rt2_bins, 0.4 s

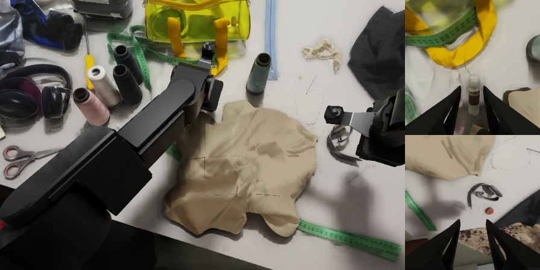R 473 -328 103, 6 -13 -99, 93 -34 11, 49. L 618 7 17, 30 -7 -95, -27 -96 -2, 42. Camera 283 -14 632, 36 2 -93, 3 -100 -1

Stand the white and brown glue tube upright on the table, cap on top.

0 128 128 128 128 128 128 126 128 128 129 128 127 126 170
